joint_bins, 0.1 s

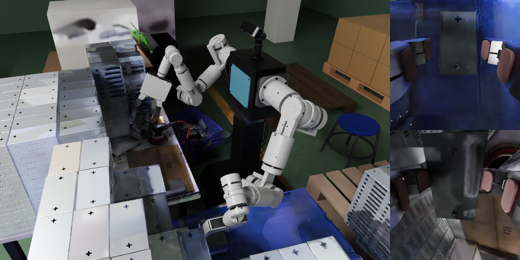R joints 152 -111 -93 -93 155 -131 -72, 563 -296 276, 42 -5 -90, -84 36 -41, 84. L joints -117 -72 72 -95 -47 134 89, 412 489 102, -5 -49 -87, -99 10 0, 101. Camera 779 1245 1228, -28 -78 -56, -94 34 0

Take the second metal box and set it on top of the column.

126 128 127 125 129 129 123 183 128 128 128 128 128 128 128 253
